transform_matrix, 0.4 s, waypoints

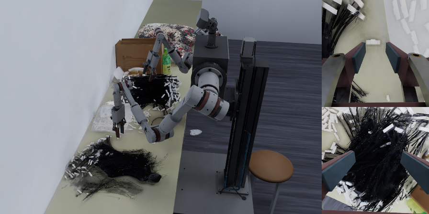R 398 -408 169, 30 0 -96, 60 -77 19, 78. L 487 40 31, 0 1 -100, -34 -94 -1, 38. Camera 40 1553 1288, 11 -82 -56, -99 -13 0
right matrix: 0.741 0.603 0.295 0.398 0.632 -0.775 -0.004 -0.408 0.226 0.190 -0.955 0.169; gripper: 0.078
left matrix: 0.940 -0.342 0.004 0.487 -0.342 -0.940 0.008 0.040 0.001 -0.009 -1.000 0.031; gripper: 0.038

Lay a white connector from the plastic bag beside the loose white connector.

right matrix: 0.741 0.603 0.296 0.398 0.632 -0.775 -0.004 -0.408 0.227 0.190 -0.955 0.168
left matrix: 0.937 -0.348 0.009 0.489 -0.348 -0.937 0.005 0.044 0.007 -0.007 -1.000 0.025; gripper: 0.039
